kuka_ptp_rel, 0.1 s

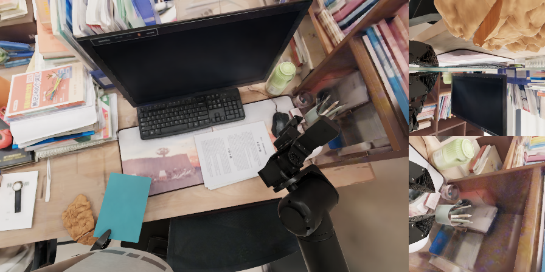R joints 2 -45 8 -124 -75 23 -73, 491 -408 214, 69 -49 -53, -58 -82 0, 35. L joints 42 41 -62 -91 127 -42 -77, 38 166 60, 95 -31 -5, 5 -2 100, 6. Camera 250 -125 780, 25 4 -97, 18 -98 1

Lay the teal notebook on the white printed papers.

R: GRIP(35.5)
L: PTP_REL {A1 -3.05, A2 3.44, A3 -0.67, A4 -3.38, A5 -2.37, A6 1.31, A7 5.52}
L: GRIP(0.0)
